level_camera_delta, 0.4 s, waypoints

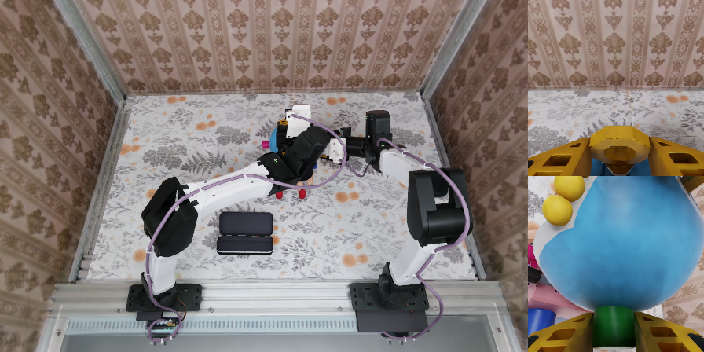R 139 804 560, -86 37 36, 0 -70 71, 24. L 61 697 554, -2 26 97, 100 0 2, 34. Camera 958, -2 87 49, 100 3 0

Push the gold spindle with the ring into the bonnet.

R500500500500500500476 L500510500499503500466
